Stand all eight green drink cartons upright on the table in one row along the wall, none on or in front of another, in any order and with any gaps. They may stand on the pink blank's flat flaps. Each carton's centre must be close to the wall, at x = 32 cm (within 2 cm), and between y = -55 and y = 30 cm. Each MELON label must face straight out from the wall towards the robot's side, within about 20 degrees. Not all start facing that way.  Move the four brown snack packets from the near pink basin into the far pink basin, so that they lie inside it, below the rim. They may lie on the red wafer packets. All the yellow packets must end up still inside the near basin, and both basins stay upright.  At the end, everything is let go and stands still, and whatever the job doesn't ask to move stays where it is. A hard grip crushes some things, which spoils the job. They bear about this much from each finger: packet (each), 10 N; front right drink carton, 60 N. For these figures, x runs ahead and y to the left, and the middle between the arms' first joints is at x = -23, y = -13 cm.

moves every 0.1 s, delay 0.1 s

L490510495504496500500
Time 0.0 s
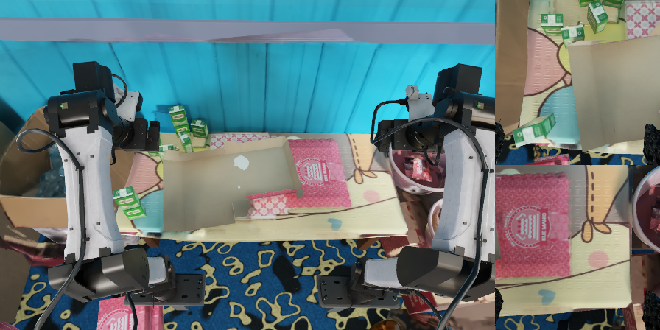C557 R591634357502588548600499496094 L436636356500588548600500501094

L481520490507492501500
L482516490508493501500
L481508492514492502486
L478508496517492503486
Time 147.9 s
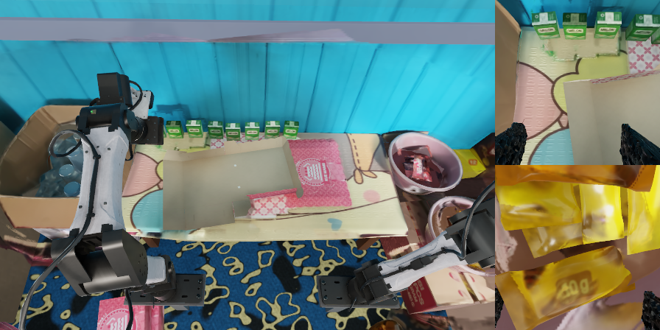C557 R662702307501600500592499461093 L436649373501582558600500499064

hold
hold
R499487501
R499474500
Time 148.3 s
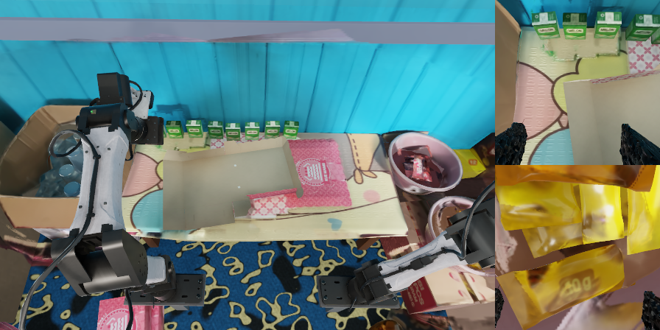C557 R662702307501600500592499461093 L436649373501582558600500499064

R504463511500501501487
R509457523500501500487
R511469533500502501493
R509487539499503504500
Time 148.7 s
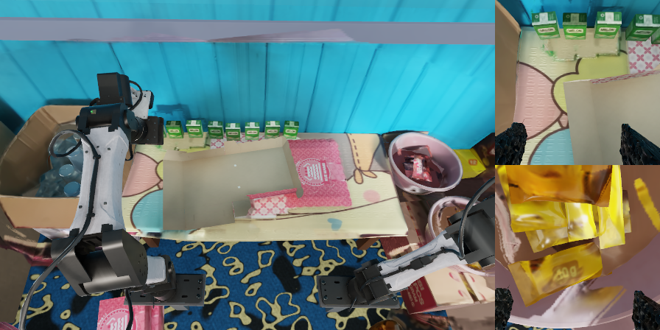C557 R667691311505600501592496461081 L436649373501582558600500499064

R506505537498505507500
R506514533498506508500
R507512529498507507500
R508507526498506505500
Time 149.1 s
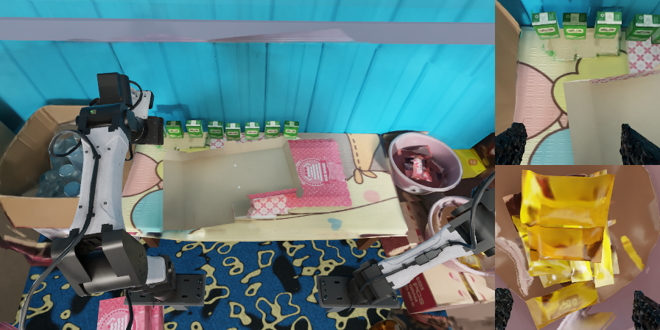C557 R671689324504600501592497461081 L436649373501582558600500499064

R506506523499505504500
R502508518498505505500
R499512513498504505500
R499515510498504505500
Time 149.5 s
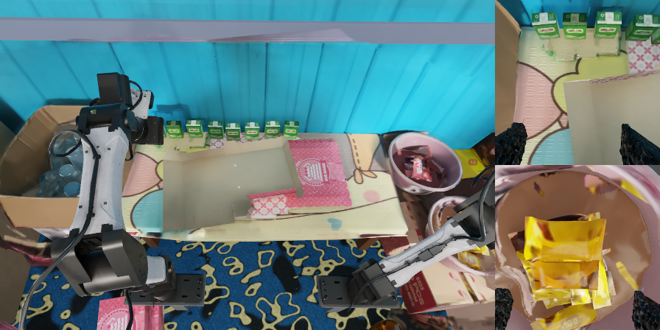C557 R674688331504600502591497458081 L436649373501582558600500499064

R498517507498504504500
R499517508498503504500
R501516508499503503500
R502517509499503503500
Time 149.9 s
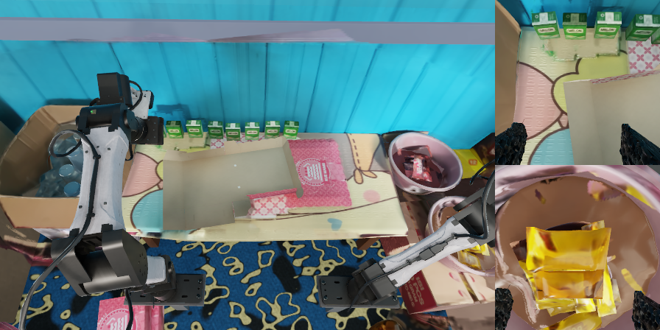C557 R674691332502600501590499457081 L436649373501582558600500499064

R503515509499503502500
R503512508
R503510507
R503508506
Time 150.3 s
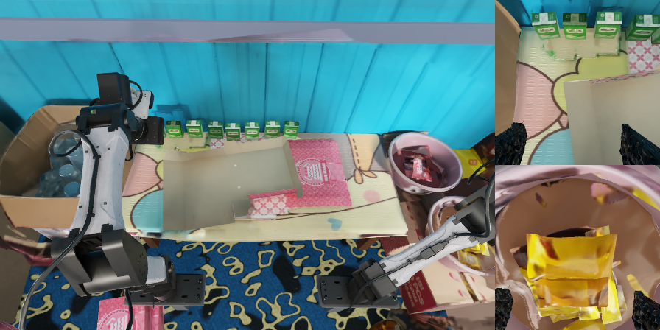C557 R674693333500600500590500456081 L436649373501582558600500499064

R503509506
R503509506
R503508505
R503505503
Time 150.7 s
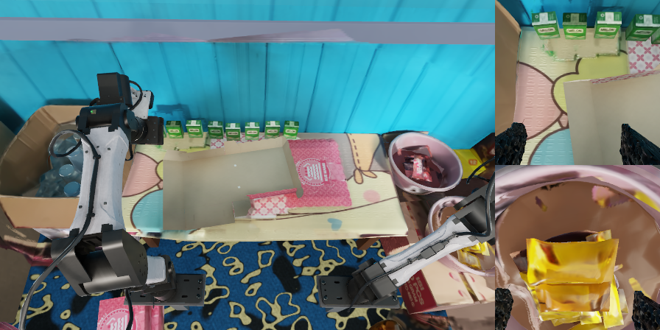C557 R674694334499600500589500455081 L436649373501582558600500499064

R503501502
R503499501
R502499501
hold
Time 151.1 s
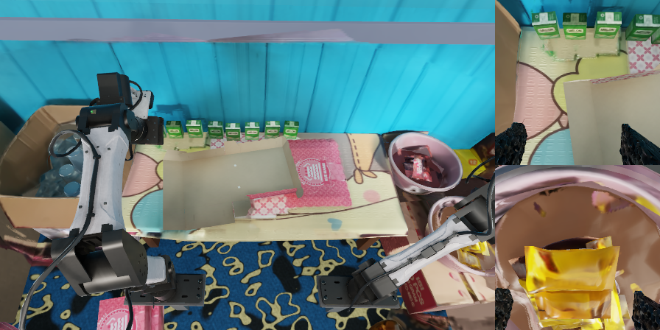C557 R674695335499600500589500454081 L436649373501582558600500499064

hold
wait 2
R499506500500498500500
R499511501500496500500
R498514501500496500500
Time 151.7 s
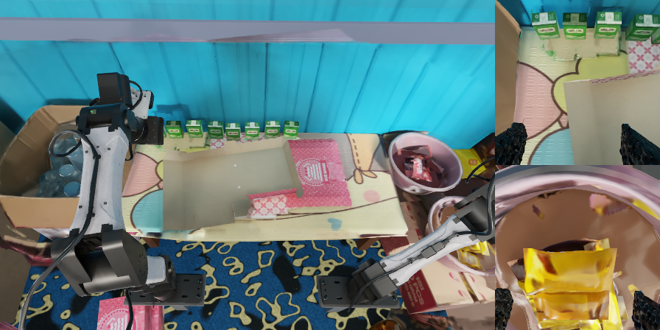C557 R675695335501600500589499454081 L436649373501582558600500499064

R495517499499495502500
R494518498499495503500
R494517498499495502500
R493518498499495502500
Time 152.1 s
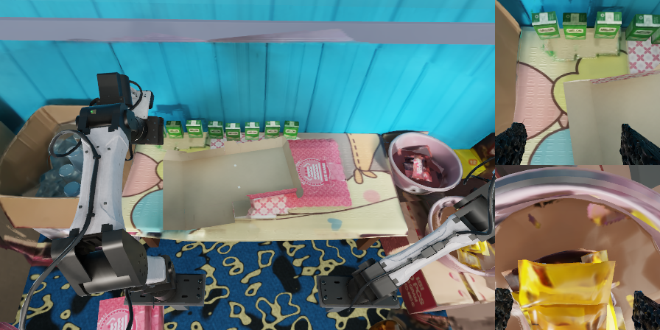C557 R676697336502600501590499456081 L436649373501582558600500499064

R493515498499495503500
R494513498499496502500
R494512498499496502500
R493511497499497502500
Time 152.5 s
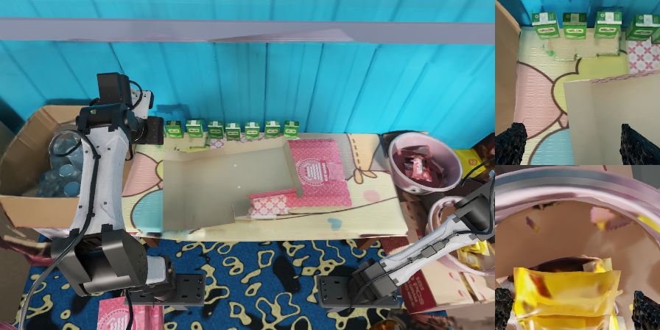C557 R676700336502600501590498457081 L436649373501582558600500499064

R493510497499497503500
R493508497499497503500
R493508497499497503500
R493508497499497503500
R493508497499497503500
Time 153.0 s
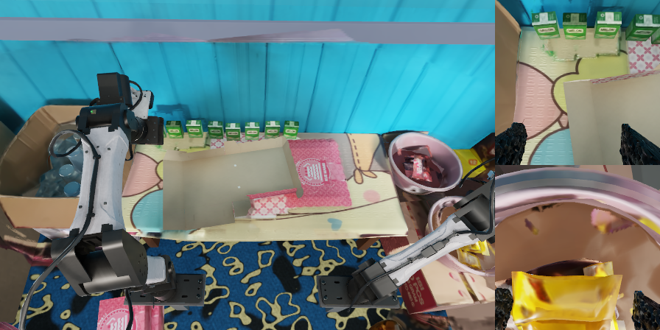C557 R676701336502600501591498458081 L436649373501582558600500499064

R493507497499498503500
R495505498
R497502499
hold
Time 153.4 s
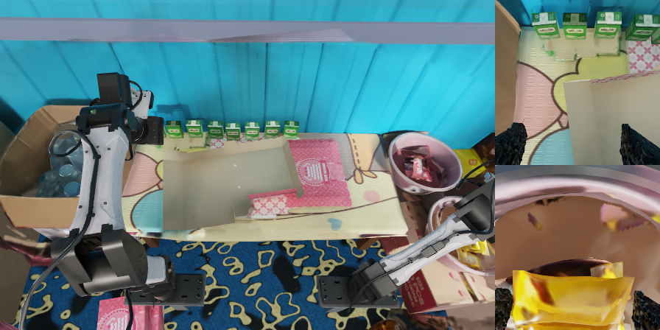C557 R674702336500600500591500459081 L436649373501582558600500499064

hold
hold
hold
R499500500500500500484
R499500500500500500484
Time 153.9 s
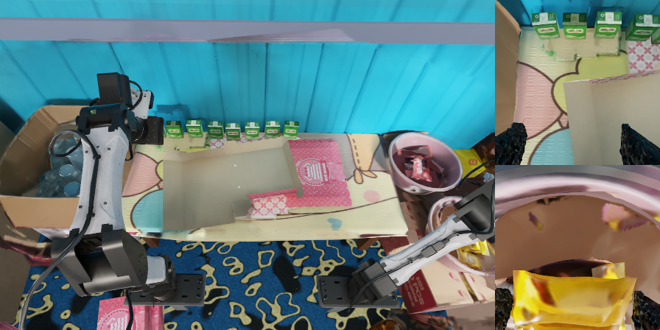C557 R674703335500600500592500460077 L436649373501582558600500499064

R500499500500500500491
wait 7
R501488500
R501477500
R489470498500508500500
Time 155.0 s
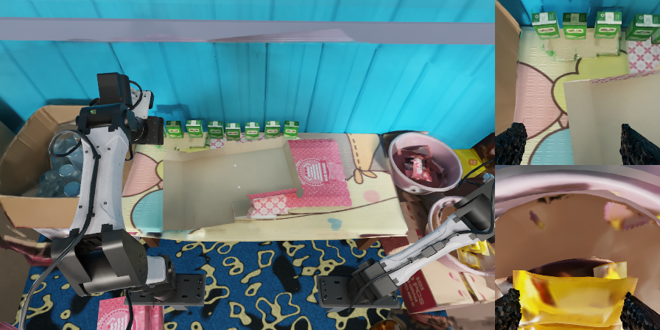C557 R674702335500600500592500460066 L436649373501582558600500499064

R476467495500516500500
R475473494500534501500
R481474496500550499500
R492480498500562498500
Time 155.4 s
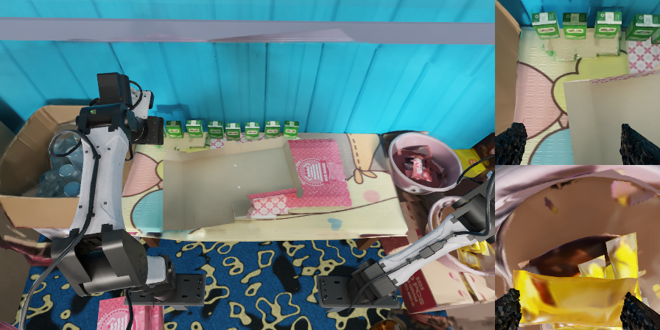C557 R670697335499600499584501445066 L436649373501582558600500499064

R493487497500568500500
R493489496500571500500
R494488496500573500500
R479488493499561500500
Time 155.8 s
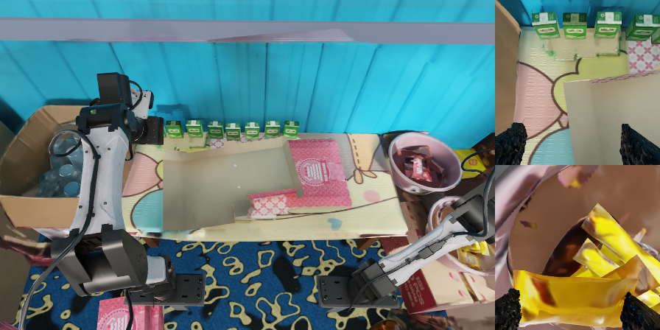C557 R670696335499600500537500407066 L436649373501582558600500499064

R465488490499549500500
R466487491500533498500
R470484495501528494500
R476485497502526492500
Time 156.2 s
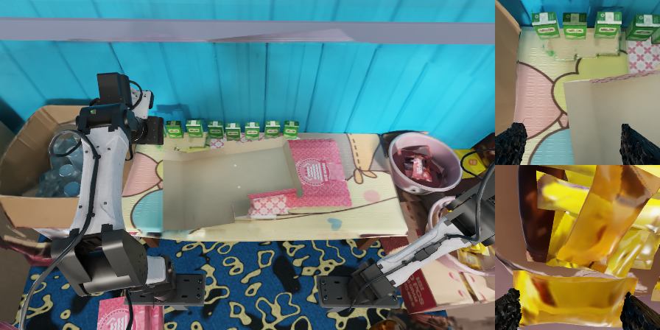C557 R659697331494600497494496400066 L436649373501582558600500499064

R478489497501522493500
R489498499502516494500
R498505500502511494500
R501510500501507494500
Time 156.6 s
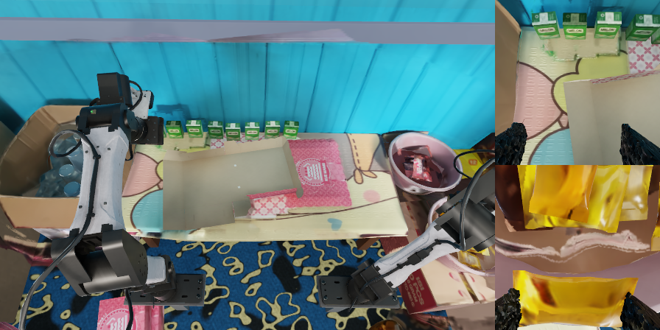C557 R651697330495600497478496403066 L436649373501582558600500499064

R503505500501505494500
R505503501502504494500
R506502501501503494500
R505503500501503495500
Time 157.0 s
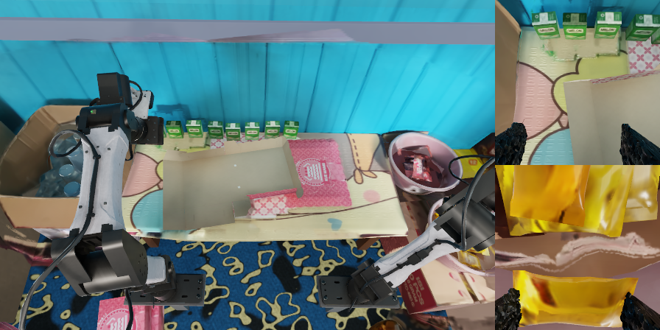C557 R650701330495600498475497403066 L436649373501582558600500499064

R505503500501503495500
R504504500501503496500
R504505499500503496500
R504503499500503497500
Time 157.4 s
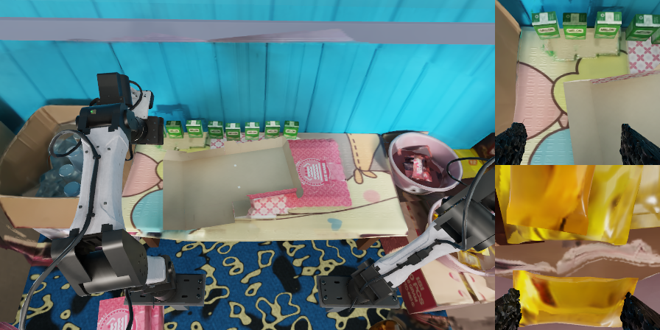C557 R650703330497600499475498403066 L436649373501582558600500499064

R503502499500503497500
R502501499500503497500
R502501498499503498500
R502500498499503498500
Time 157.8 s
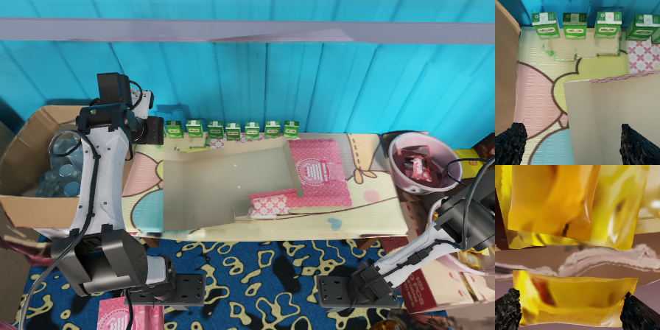C557 R650704330498600499475499403066 L436649373501582558600500499064

R502499498499502498500
R502499498
R501499498
hold
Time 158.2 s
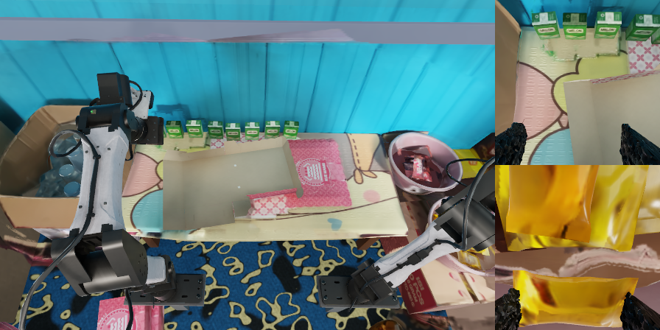C557 R651704330498600500473499404066 L436649373501582558600500499064

R501498499
R501498499
R501498499
R501498499
R501497499
R501497499500500499510
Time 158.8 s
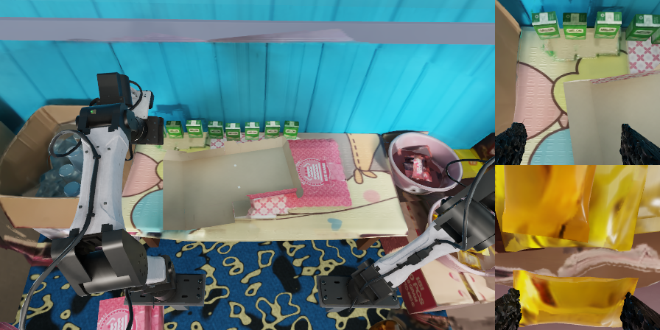C557 R650705330498600500473499404066 L436649373501582558600500499064

R501497499500500499510
R501497499500500499506
R501498499
hold
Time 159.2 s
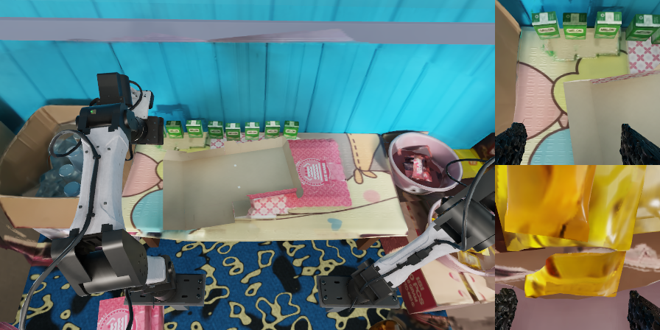C557 R651704330499600500473499404075 L436649373501582558600500499064

hold
R500486500
R500471500
R510458497500493500500
R520450494500485500500
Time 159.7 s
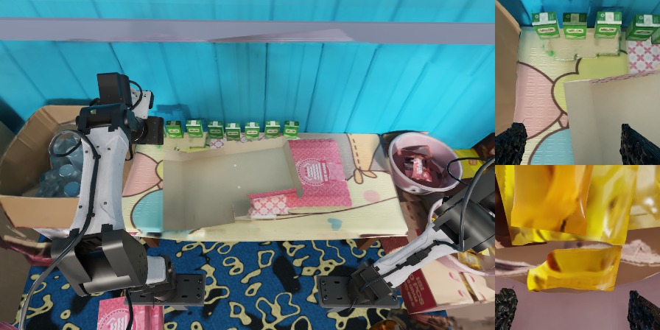C557 R651701330500600500473500404075 L436649373501582558600500499064

R515464492499467501500
R503483489497451504500
R492499489495440506500
R493501492495434505500
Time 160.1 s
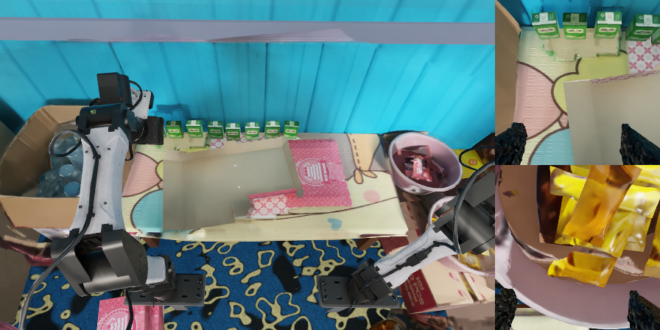C557 R657690331504600502503502400075 L436649373501582558600500499064

R497501495497432504500
R498501496497430503500
R512501493498444503500
R523502491499459503500
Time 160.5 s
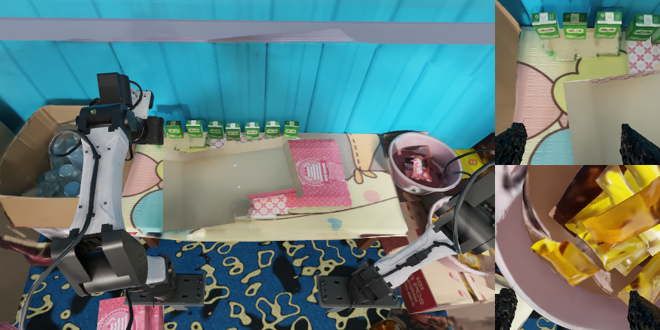C557 R656690330503600501561499421075 L436649373501582558600500499064

R530503490499472503500
R527509490498480505500
R518511492498485506500
R512513494498486506500
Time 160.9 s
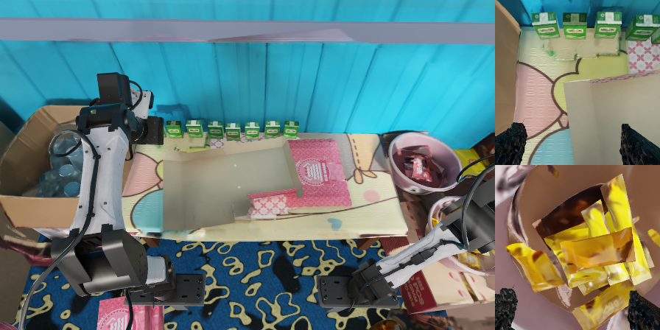C557 R665688329505600502580497440075 L436649373501582558600500499064

R508515494499488506500
R506516494499489506500
R506517495499490505500
R508516496499491505500
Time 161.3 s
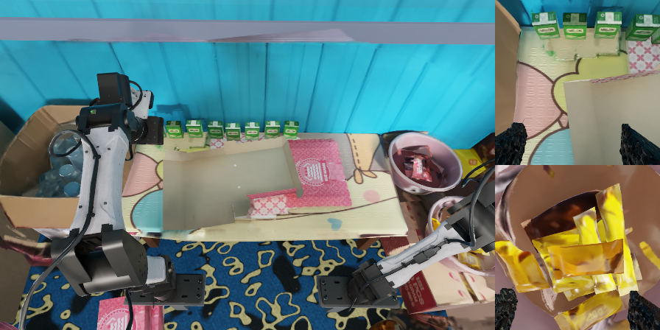C557 R667690328503600501586498449075 L436649373501582558600500499064

R509515497500491504500
R510516497500492504500
R508514497500494503500
R508511498500496503500
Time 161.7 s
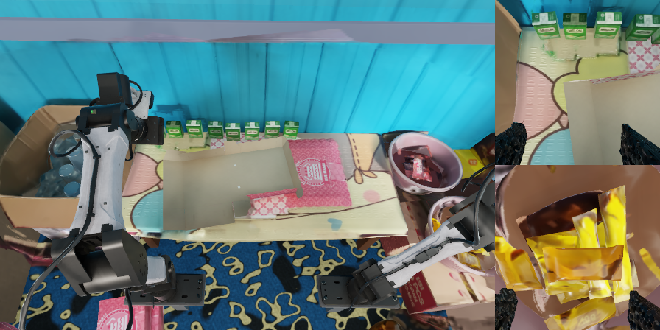C557 R668692327502600500590498455075 L436649373501582558600500499064

R508510499501497502500
R508509499501498502500
R507510499
R507510499
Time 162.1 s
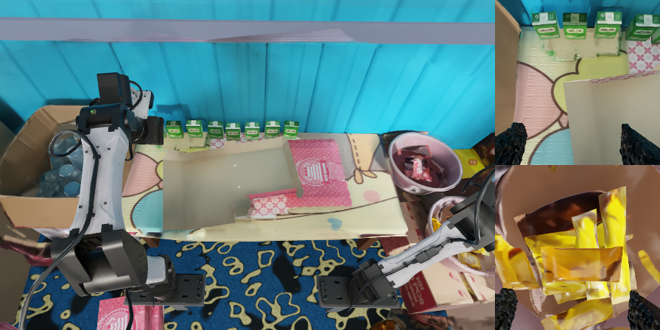C557 R669693327502600500591498458075 L436649373501582558600500499064

R505509499
R503505500
R502501502
R501499503
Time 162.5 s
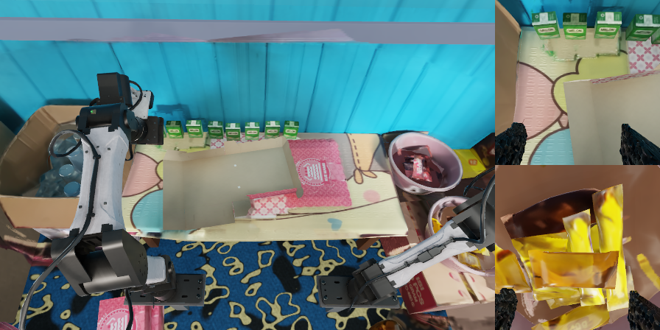C557 R670695326500600499591500458075 L436649373501582558600500499064

R500499502
R499501502
R499500502
R499500502
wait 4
R500506501
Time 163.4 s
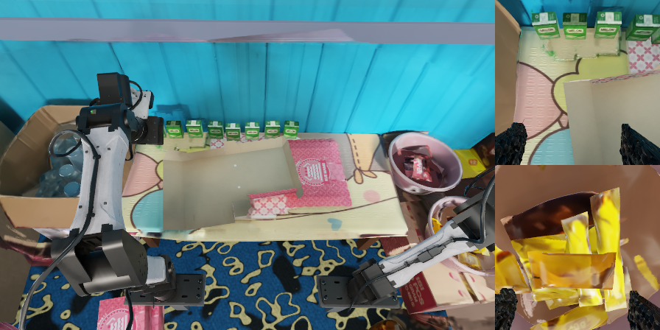C557 R670695326500600499591500458075 L436649373501582558600500499064

R500511501
R500513501
R497516500
R495517499
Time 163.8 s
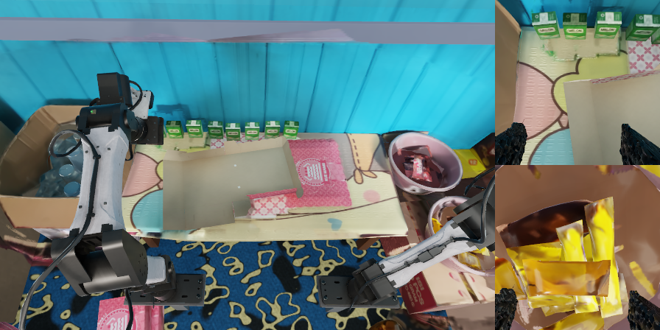C557 R672696327502600501591498458075 L436649373501582558600500499064

R494518498
R494518498
R494516498
R493514498
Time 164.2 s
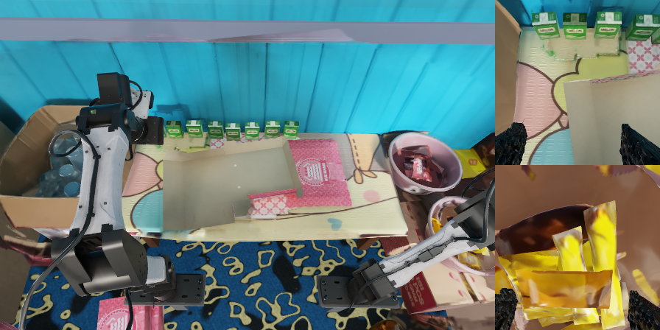C557 R672699327502600501591499458075 L436649373501582558600500499064

R494513499
R493511498
R493510498499500503500
R492509498499500503500
